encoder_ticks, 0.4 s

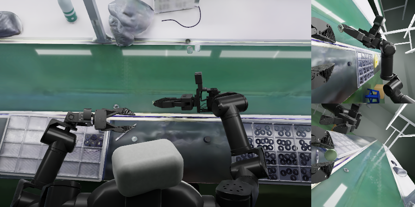R joints -30 -26 21 -83 -48 61 56, 460 -17 129, 4 97 -22, 60 -20 -78, 27. L joints 2 38 -9 -107 20 -1 -69, 366 81 156, 7 -97 -22, -99 -3 -15, 45. Camera 15 -37 1245, 37 2 -93, 2 -100 -1
1704,1752,2289,1100,1500,2746,2681,27,2067,2485,1947,832,2281,2035,1259,45

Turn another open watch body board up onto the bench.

1892,1859,2046,1049,1279,2868,2575,17,2006,2380,1941,959,2357,1920,1205,45
